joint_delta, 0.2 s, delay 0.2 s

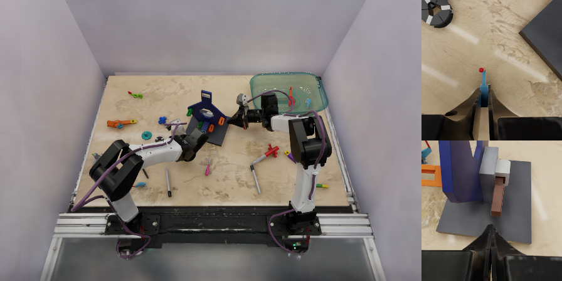R joints 11 120 69 14 -64 -33, 432 -72 72, 17 95 -26, 98 -18 -3, 0. L joints -43 99 55 -28 -41 -66, 302 137 34, 60 31 -73, 48 -88 2, 9. Camera -155 12 954, 48 0 -87, 0 -100 0

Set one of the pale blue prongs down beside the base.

L500503490502483492513
